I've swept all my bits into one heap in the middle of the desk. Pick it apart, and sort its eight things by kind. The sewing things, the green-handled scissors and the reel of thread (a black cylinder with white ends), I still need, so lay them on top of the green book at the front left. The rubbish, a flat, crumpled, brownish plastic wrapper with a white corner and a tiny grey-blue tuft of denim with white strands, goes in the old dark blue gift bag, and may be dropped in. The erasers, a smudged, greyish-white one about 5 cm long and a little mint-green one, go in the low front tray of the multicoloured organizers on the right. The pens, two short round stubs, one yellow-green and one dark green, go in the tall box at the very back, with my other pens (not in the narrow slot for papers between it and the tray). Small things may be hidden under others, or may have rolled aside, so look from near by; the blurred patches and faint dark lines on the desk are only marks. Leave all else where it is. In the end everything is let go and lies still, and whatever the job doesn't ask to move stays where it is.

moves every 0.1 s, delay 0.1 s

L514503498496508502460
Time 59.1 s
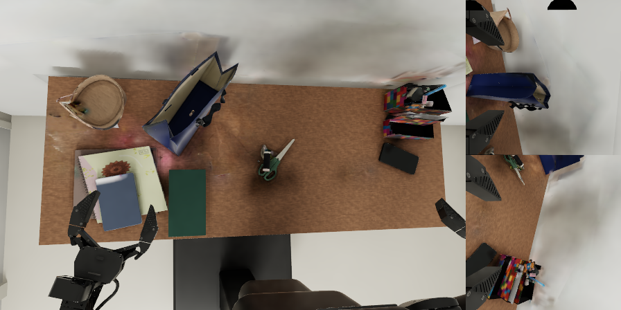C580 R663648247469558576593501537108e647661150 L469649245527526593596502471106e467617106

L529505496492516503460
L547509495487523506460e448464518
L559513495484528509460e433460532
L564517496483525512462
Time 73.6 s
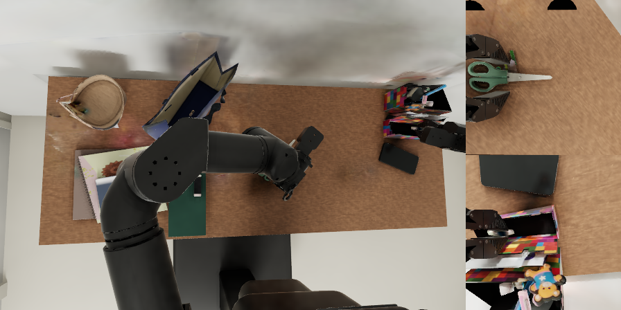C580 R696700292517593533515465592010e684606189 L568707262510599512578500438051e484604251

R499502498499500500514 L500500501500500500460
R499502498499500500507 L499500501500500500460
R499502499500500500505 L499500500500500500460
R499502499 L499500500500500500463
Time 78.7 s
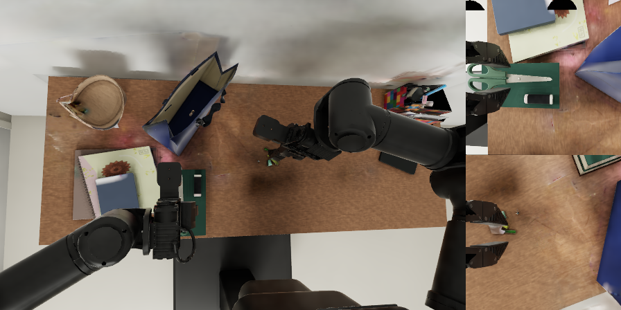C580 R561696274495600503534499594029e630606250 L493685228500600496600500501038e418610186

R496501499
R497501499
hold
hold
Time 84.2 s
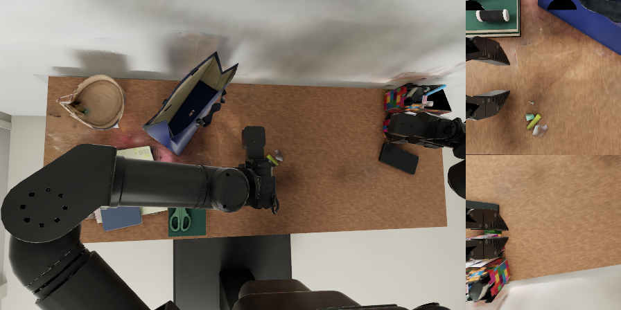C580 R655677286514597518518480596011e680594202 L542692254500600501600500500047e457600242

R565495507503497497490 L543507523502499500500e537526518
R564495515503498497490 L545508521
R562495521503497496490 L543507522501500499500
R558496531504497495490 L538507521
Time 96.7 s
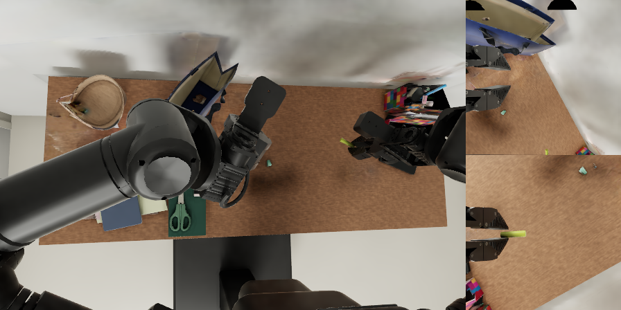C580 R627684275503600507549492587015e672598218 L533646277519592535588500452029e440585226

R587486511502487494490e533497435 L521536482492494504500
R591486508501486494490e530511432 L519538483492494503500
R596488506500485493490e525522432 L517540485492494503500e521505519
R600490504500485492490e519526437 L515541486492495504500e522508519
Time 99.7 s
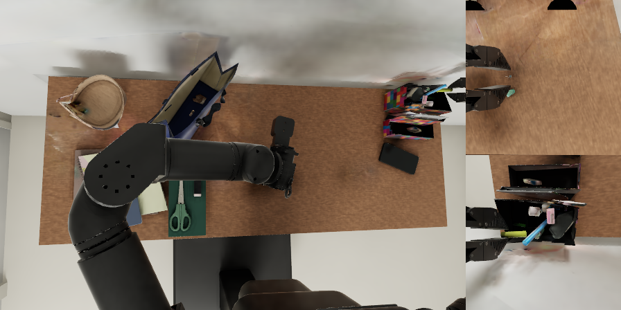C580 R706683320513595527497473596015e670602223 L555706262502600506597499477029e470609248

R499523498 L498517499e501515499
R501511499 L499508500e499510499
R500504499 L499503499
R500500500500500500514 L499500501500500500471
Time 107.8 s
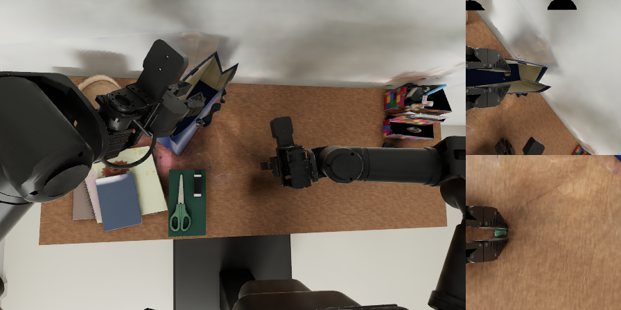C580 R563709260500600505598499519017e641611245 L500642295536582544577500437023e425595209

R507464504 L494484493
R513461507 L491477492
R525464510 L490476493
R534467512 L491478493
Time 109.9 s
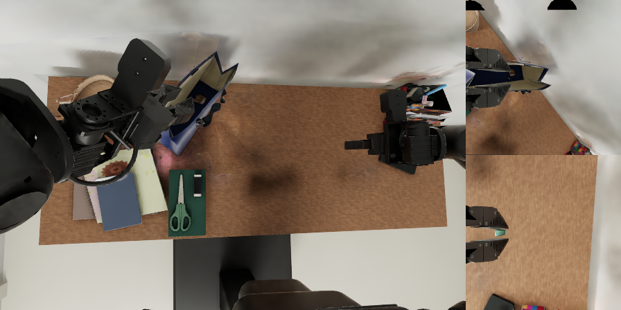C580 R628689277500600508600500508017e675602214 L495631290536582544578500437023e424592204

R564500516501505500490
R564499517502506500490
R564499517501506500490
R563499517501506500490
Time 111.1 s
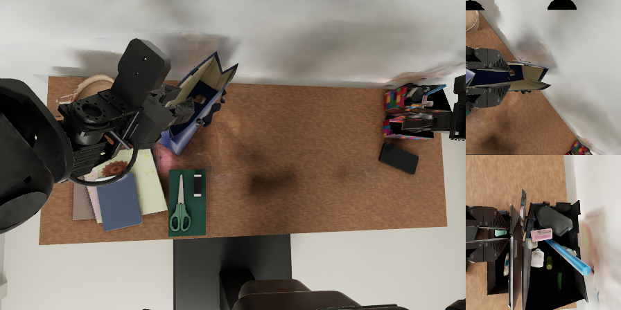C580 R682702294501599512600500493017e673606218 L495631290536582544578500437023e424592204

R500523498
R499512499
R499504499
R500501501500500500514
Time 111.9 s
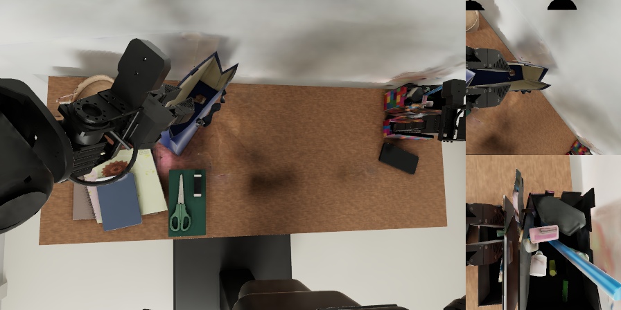C580 R682708294501599511600500494024e673608218 L495631290536582544578500437023e424592204

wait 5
R500489500
R500478500
R501465500
R500459497
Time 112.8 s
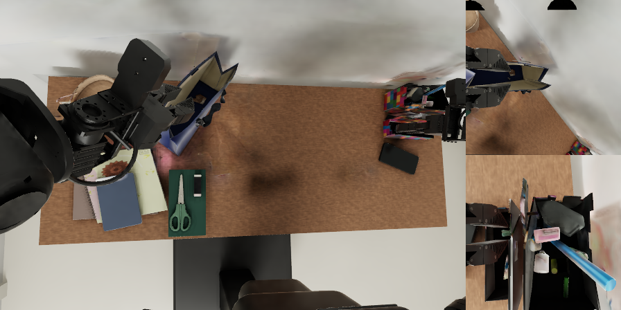C580 R682701292501600510600499494024e674606217 L495631290536582544578500437023e424592204

R501465496
R500473496
R500485497
R500493501
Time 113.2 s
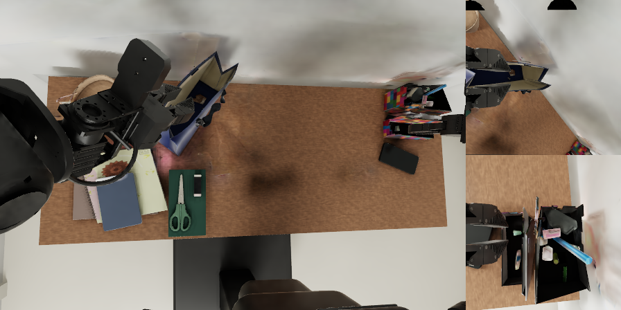C580 R682691290501599511600500494024e676603214 L495631290536582544578500437023e424592204

R500498501
R500498501
R500498501
R500498501
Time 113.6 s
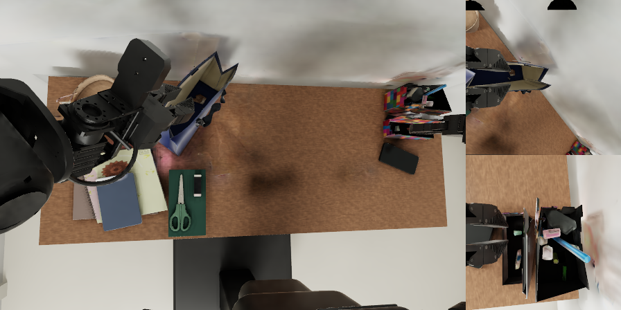C580 R682690290501599511600500494024e676603214 L495631290536582544578500437023e424592204

hold
hold
hold
hold
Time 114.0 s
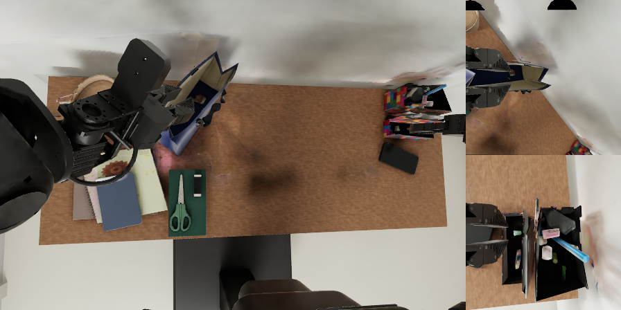C580 R682690290501599511600500494024e676603214 L495631290536582544578500437023e424592204

hold
hold
hold
hold
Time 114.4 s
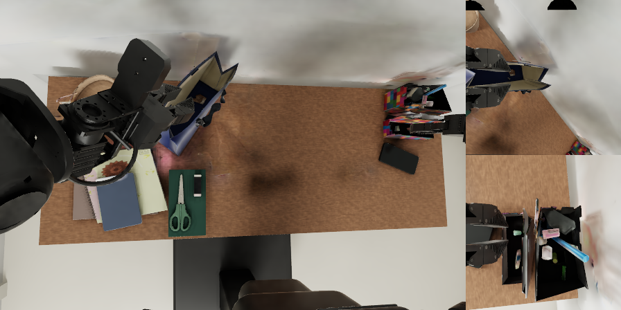C580 R682690290501599511600500494024e676603214 L495631290536582544578500437023e424592204

done
